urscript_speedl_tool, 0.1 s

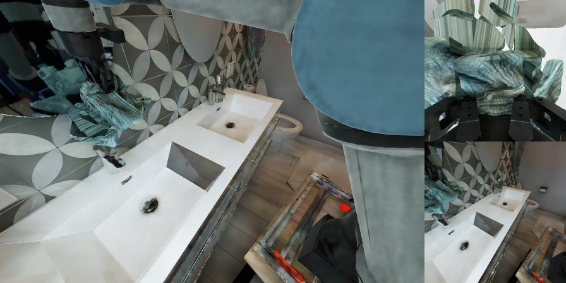R -311 182 420, -11 99 8, 82 14 -55, 32. Camera 527, 0 65 76, 100 -1 0

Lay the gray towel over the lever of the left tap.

speedl(in_tool([-0.373, -0.002, -0.012, 0.00, 0.00, 0.00]), a=5)
rq_move(254)
